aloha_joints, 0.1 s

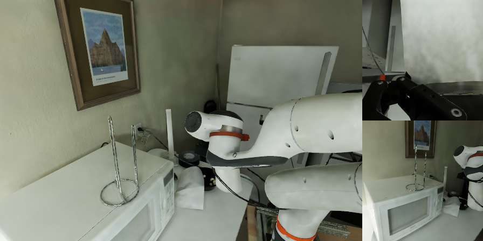R joints -61 -52 46 -160 -28 124 96, 256 -260 381, -29 -80 -53, 95 -32 -4, 86. Camera 227 556 790, 27 -89 -37, -96 -29 0
[-1.071, -0.910, 0.801, -2.797, -0.496, 2.157, 1.677, 0.97]

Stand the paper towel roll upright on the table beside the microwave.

[-1.126, -0.828, 0.869, -2.826, -0.512, 2.261, 1.785, 0.51]
